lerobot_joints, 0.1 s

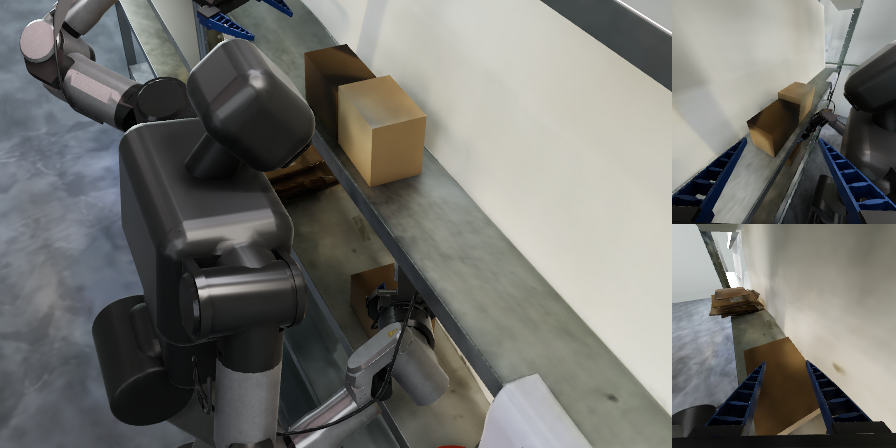R joints 3 -16 -6 -130 106 -76 37, 322 -46 133, 39 85 -36, 91 -41 0, 57. L joints 71 69 112 -112 -1 -76 -42, 192 253 549, 51 -82 -26, -85 -53 0, 100. Camera -175 -914 1163, 29 69 -66, 92 -39 0
{"right_j1.pos": 3.2, "right_j2.pos": -16.2, "right_j3.pos": -6.1, "right_j4.pos": -130.3, "right_j5.pos": 105.7, "right_j6.pos": -75.9, "right_j7.pos": 37.4, "right_grip.pos": 56, "left_j1.pos": 71.0, "left_j2.pos": 69.4, "left_j3.pos": 112.4, "left_j4.pos": -112.5, "left_j5.pos": -0.6, "left_j6.pos": -76.4, "left_j7.pos": -41.5, "left_grip.pos": 99}

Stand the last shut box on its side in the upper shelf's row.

{"right_j1.pos": 3.6, "right_j2.pos": -19.3, "right_j3.pos": -3.5, "right_j4.pos": -129.5, "right_j5.pos": 105.3, "right_j6.pos": -72.7, "right_j7.pos": 37.8, "right_grip.pos": 55, "left_j1.pos": 71.0, "left_j2.pos": 69.4, "left_j3.pos": 112.4, "left_j4.pos": -112.5, "left_j5.pos": -0.6, "left_j6.pos": -76.4, "left_j7.pos": -41.5, "left_grip.pos": 100}
